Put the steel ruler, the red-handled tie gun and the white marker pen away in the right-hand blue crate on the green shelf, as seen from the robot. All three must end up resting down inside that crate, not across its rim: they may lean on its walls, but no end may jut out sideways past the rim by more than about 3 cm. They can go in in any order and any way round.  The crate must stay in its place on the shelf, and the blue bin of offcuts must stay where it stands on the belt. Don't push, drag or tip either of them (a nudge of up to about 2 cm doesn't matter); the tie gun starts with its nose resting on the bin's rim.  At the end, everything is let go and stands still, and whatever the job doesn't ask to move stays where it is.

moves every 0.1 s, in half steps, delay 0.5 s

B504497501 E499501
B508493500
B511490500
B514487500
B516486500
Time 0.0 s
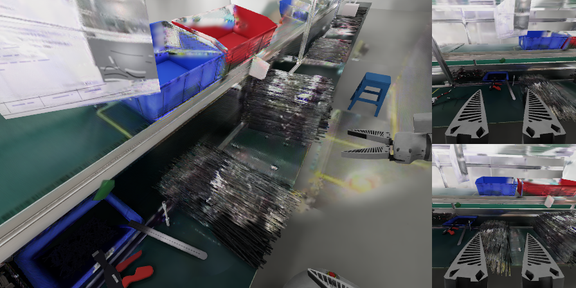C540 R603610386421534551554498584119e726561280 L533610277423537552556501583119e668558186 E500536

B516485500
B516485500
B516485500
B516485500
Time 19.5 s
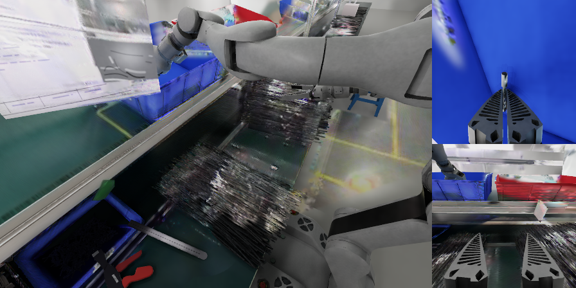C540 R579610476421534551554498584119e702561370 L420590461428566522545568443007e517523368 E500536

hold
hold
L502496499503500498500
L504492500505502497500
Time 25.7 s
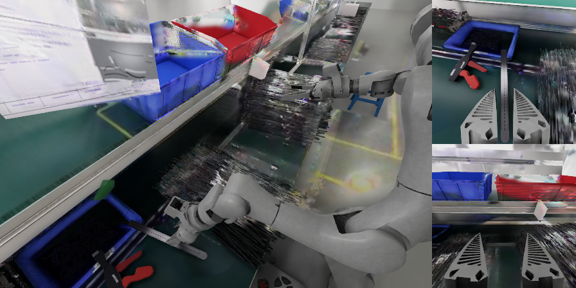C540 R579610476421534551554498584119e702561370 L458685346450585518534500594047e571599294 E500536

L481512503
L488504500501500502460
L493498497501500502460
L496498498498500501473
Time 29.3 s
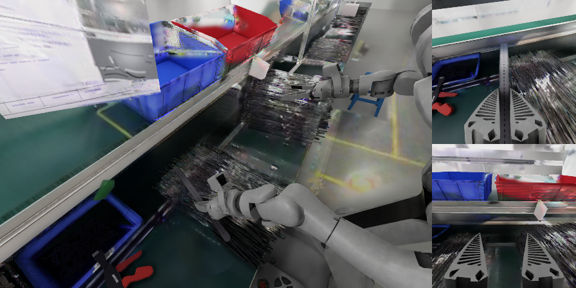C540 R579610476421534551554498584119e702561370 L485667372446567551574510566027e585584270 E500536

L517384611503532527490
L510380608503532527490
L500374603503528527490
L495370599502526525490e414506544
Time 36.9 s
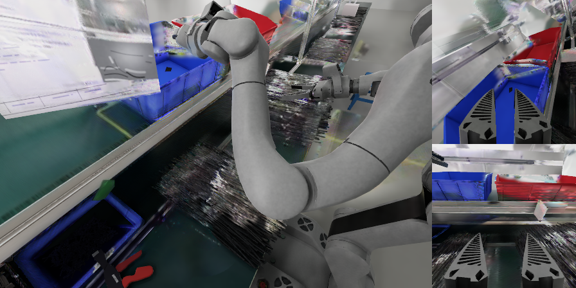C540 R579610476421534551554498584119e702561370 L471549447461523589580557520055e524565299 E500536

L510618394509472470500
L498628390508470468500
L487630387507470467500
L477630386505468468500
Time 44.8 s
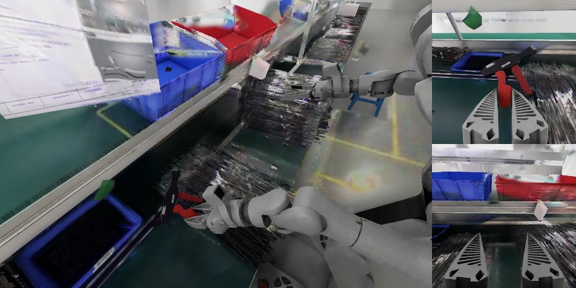C540 R579610476421534551554498584119e702561370 L478660354432563537550503587038e603587275 E500536

L527372616501538528490
L522368615502536529490
L518364612503534531490
L512360611503532531490
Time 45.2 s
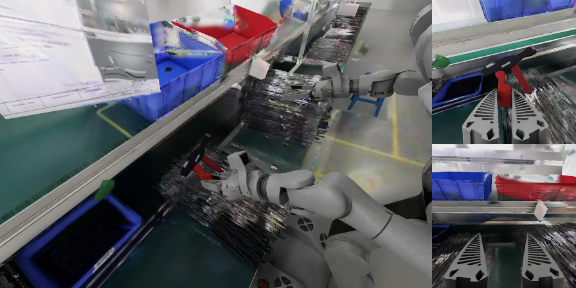C540 R579610476421534551554498584119e702561370 L492638377438553557574515566038e600578265 E500536

L502358606503530531490
L492354603503528531490
L479356597504524528490
L469358589504522528490
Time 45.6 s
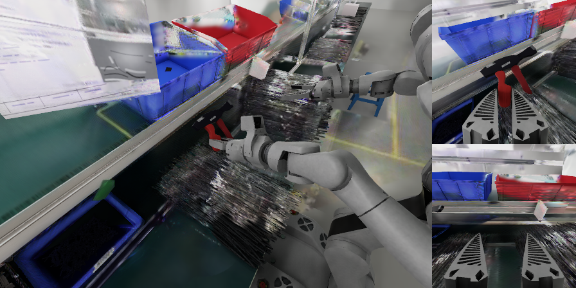C540 R579610476421534551554498584119e702561370 L499614400446541574584529545038e586576264 E500536

L455368577502518525490
L449376569500516522490
L441382560496512519490
L436386556494508516490
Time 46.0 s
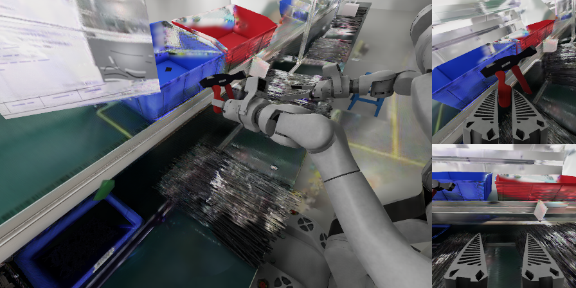C540 R579610476421534551554498584119e702561370 L501588421457531585586544528038e564576270 E500536

L429390548493506514490
L423392543490504514490
L416404535486500511490
L409410533485498510490
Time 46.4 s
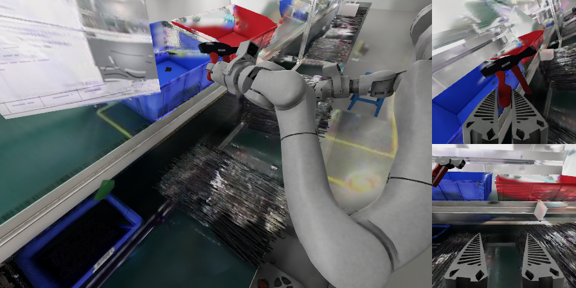C540 R579610476421534551554498584119e702561370 L495567437466526590582555515038e540570282 E500536

L400426529480492510490
L396440524476488511490
L397468521469486508490
L390488518466482506490
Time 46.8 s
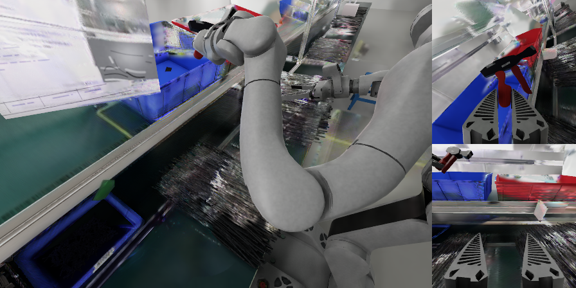C540 R579610476421534551554498584119e702561370 L484553448470533590580560504038e521555296 E500536

L401518516466480498490
L413540516468478492490
L437560517474480481490
L454566518482480476490
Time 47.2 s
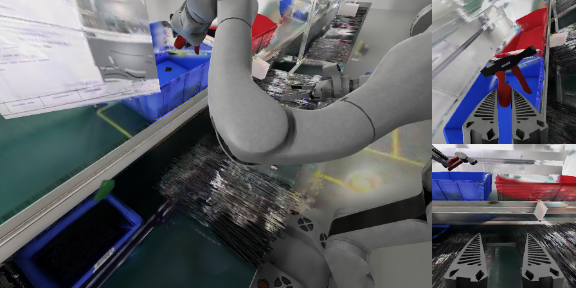C540 R579610476421534551554498584119e702561370 L466549454466549580578563495038e510535310 E500536

L468570513489480472490
L479578511492480469490
L488574508497480469490
L495568508499482472490
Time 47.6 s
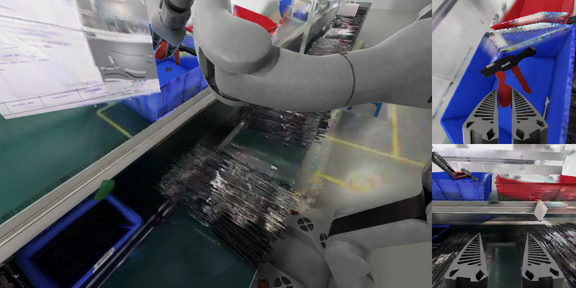C540 R579610476421534551554498584119e702561370 L447562456460570559582556489038e507518330 E500536

L499554506500486478490
L505542504501488483490
L505524504501492490490
L506512506501496494490
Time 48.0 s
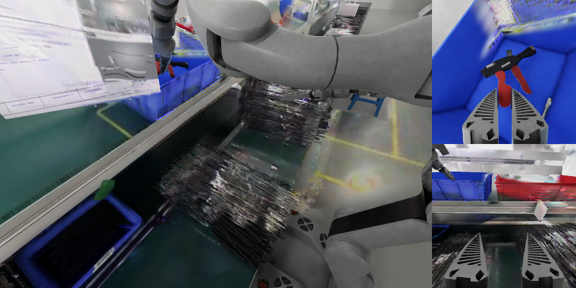C540 R579610476421534551554498584119e702561370 L440578457468583547593536499038e509514348 E500536

L506502506
L505500504
L502498503
L501496502
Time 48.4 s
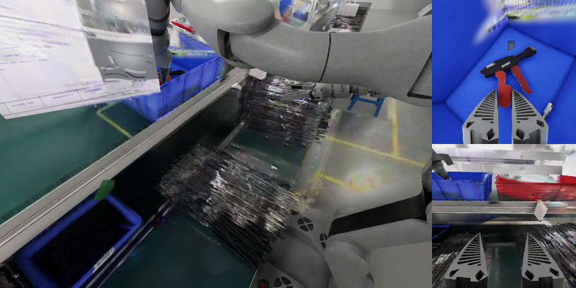C540 R579610476421534551554498584119e702561370 L439590457476587543597523508038e513514358 E500536

L501496502
L501496502
L501496502
hold
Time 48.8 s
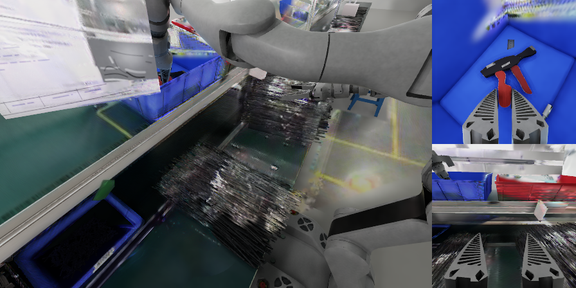C540 R579610476421534551554498584119e702561370 L439591457477587543597521509038e513515359 E500536

hold
hold
hold
L500498500500500500518
L500498500500500500518
L500498500500500500517
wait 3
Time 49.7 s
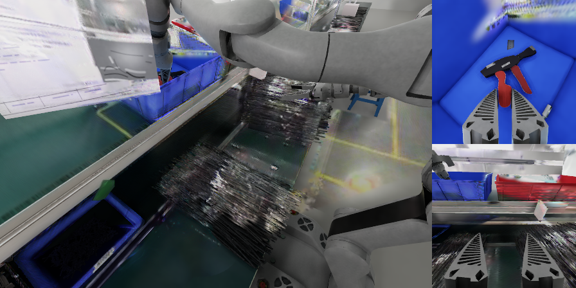C540 R579610476421534551554498584119e702561370 L440591457477587543597521510038e513514359 E500536

hold
L501494497499502503500
L501486497499504506500
L502474492497508509500
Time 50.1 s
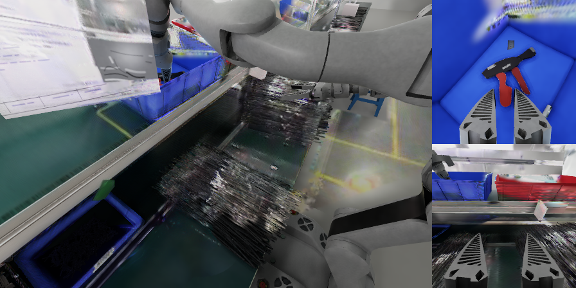C540 R579610476421534551554498584119e702561370 L439591457477587544597521510053e513514359 E500536

L502462489495514515500
L503446498499518520500
L505442504501520523500
L513442509502522525517
L516444511505522526517
L523446509508520523509
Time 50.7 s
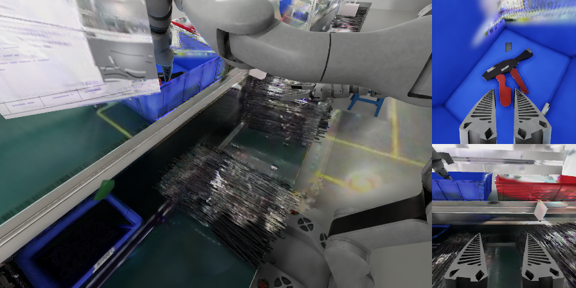C540 R579610476421534551554498584119e702561370 L441587458475586544597526504053e512514356 E500536

L528448506508520523500
L531448499510518522500
L534446497512516523500
L532454491512514518500
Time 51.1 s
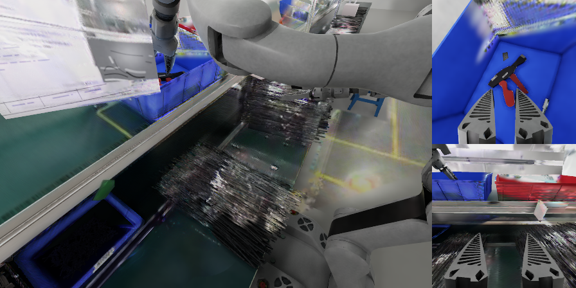C540 R579610476421534551554498584119e702561370 L443575460469581549591541490065e509514347 E500536

L530464488510512515500
L518478488507506510500
L513490491503504505500
L506498494
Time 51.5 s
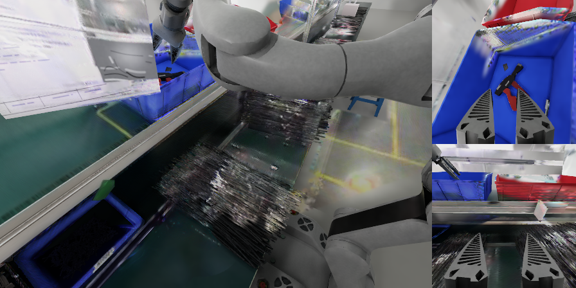C540 R579610476421534551554498584119e702561370 L450563462463572560580557481069e507516335 E500536

L502502496
hold
hold
hold
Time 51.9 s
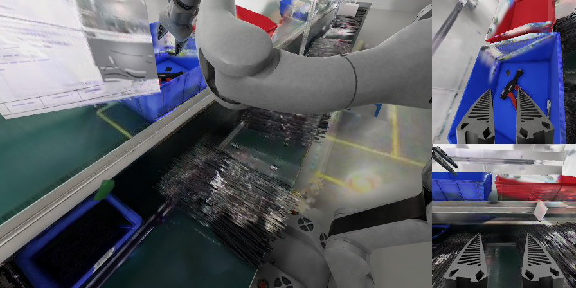C540 R579610476421534551554498584119e702561370 L455555460461564567573566480069e507520326 E500536

hold
hold
hold
hold
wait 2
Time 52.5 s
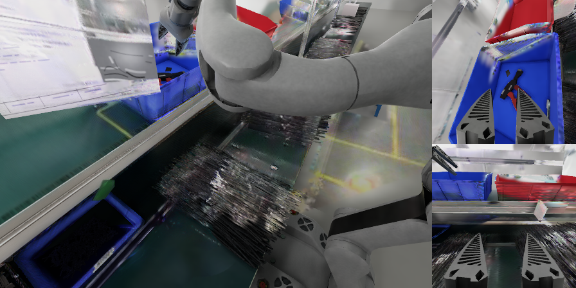C540 R579610476421534551554498584119e702561370 L456555460461563567572566480069e507520325 E500536

hold
hold
hold
hold
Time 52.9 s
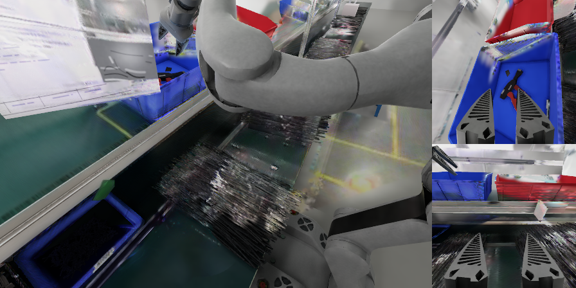C540 R579610476421534551554498584119e702561370 L456556460461563567573566480069e507520325 E500536

done
